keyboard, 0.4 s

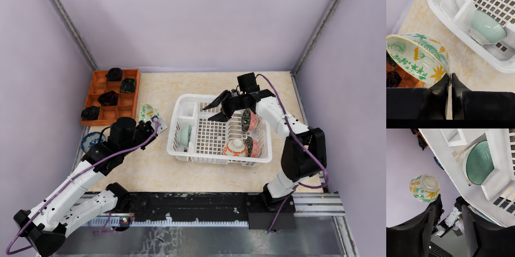R 43 730 479, -79 58 20, 40 74 -54, 45. L -182 726 392, 47 52 71, 58 43 -69, 4. Camera 947, -2 87 48, 100 3 0

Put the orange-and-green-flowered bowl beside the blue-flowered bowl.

R> a5 f18 s11 i6 q4 j3 x11 L> a42 f21 s4 k5 e1 j9 x4
